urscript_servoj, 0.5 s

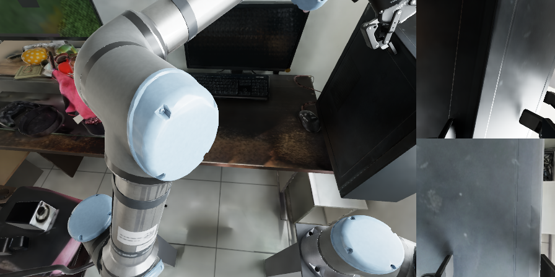R joints -110 -83 -80 -108 109 -21, 375 -508 461, 10 30 -95, 3 -95 -30, 88. L joints -130 -117 -55 -71 47 -57, 385 -410 478, -18 -74 -65, 19 -68 71, 88. Camera -111 -1 748, 57 9 -82, 10 -99 -4
servoj([-1.9196, -1.4412, -1.4047, -1.8825, 1.8947, -0.3677]) # right
rq_move(0) # right
servoj([-2.2651, -2.0508, -0.9578, -1.2349, 0.8246, -1.0002]) # left
rq_move(0) # left

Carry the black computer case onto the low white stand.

servoj([-2.0008, -1.4975, -1.3521, -1.9029, 1.9046, -0.4568]) # right
servoj([-2.3115, -2.1425, -0.8278, -1.2223, 0.8365, -1.0501]) # left
